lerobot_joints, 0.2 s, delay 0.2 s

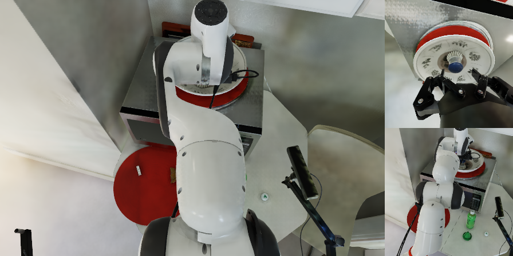R joints -8 36 -2 -64 1 125 -1, 825 -131 433, 42 -6 -91, 15 99 0, 79. Camera 252 -11 1028, 49 -7 -87, -13 -99 0
{"j1.pos": -7.8, "j2.pos": 35.8, "j3.pos": -2.0, "j4.pos": -63.6, "j5.pos": 0.6, "j6.pos": 124.5, "j7.pos": -1.1, "grip.pos": 95}

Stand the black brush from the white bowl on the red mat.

{"j1.pos": -6.8, "j2.pos": 37.0, "j3.pos": -3.0, "j4.pos": -62.1, "j5.pos": 0.9, "j6.pos": 124.5, "j7.pos": -0.9, "grip.pos": 95}
